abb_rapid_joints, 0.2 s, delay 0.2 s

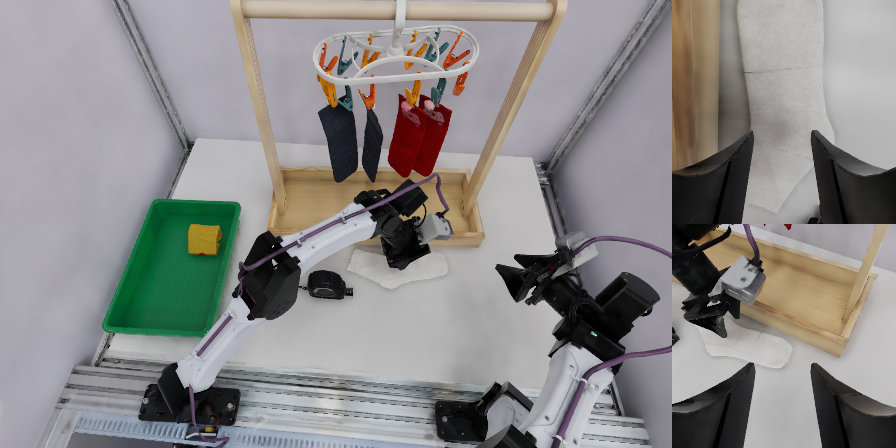R joints -42 48 32 -12 -71 -25, 260 -331 230, 85 51 -14, 51 -86 -1, 43. L joints -49 146 134 -51 16 28, 355 -143 63, 8 -50 -86, -99 -17 1, 44. Camera -107 -13 889, 56 4 -83, 6 -100 -1
T_ROB_R: MoveAbsJ [-42.1,48.0,32.3,-11.9,-70.9,-25.4], vmax, fine, tool0;
T_ROB_R: g_MoveTo 43.3;
T_ROB_L: MoveAbsJ [-48.7,146.2,133.6,-51.5,16.0,27.6], vmax, fine, tool0;
T_ROB_L: g_MoveTo 43.6;

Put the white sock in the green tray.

T_ROB_R: g_MoveTo 43.9;
T_ROB_L: MoveAbsJ [-49.1,149.8,135.3,-51.5,15.4,28.1], vmax, fine, tool0;
T_ROB_L: g_MoveTo 43.9;
